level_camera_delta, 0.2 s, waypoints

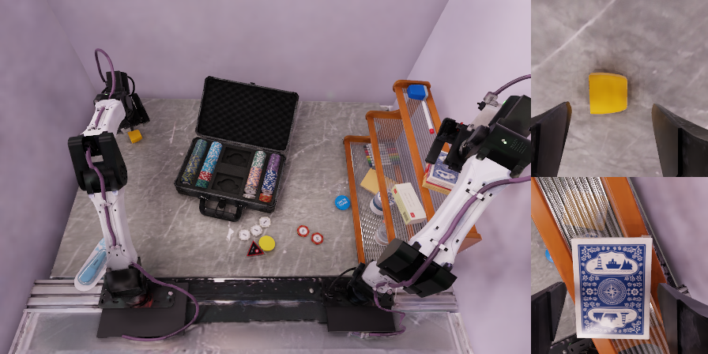R 461 607 419, 26 77 58, 91 1 -42, 80. L -432 885 740, -28 81 51, 87 -1 50, 71. Camera 951, 4 85 52, 100 -4 0

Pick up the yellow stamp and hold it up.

R500500500500500500499 L496536499496499500499
